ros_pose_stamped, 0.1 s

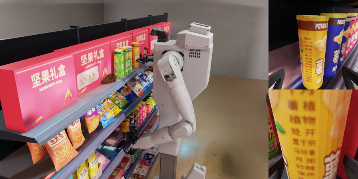R 393 -224 680, 82 58 1, 58 -82 1, 89. L 340 75 133, 64 -77 0, -77 -64 1, 89. Camera -360 1677 1139, 35 -87 -34, -93 -38 0
right_pose: {position: {x: 0.3929, y: -0.2236, z: 0.6798}, orientation: {x: -0.671, y: -0.217, z: -0.677, w: 0.211}}
right_gripper: {position: 0.0892}
left_pose: {position: {x: 0.3401, y: 0.0748, z: 0.1326}, orientation: {x: 0.642, y: -0.299, z: 0.638, w: 0.302}}
left_gripper: {position: 0.0889}

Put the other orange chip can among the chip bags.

right_pose: {position: {x: 0.3907, y: -0.2237, z: 0.6791}, orientation: {x: -0.672, y: -0.214, z: -0.678, w: 0.210}}
right_gripper: {position: 0.0900}
left_pose: {position: {x: 0.3401, y: 0.0746, z: 0.1329}, orientation: {x: 0.642, y: -0.299, z: 0.638, w: 0.302}}
left_gripper: {position: 0.0900}
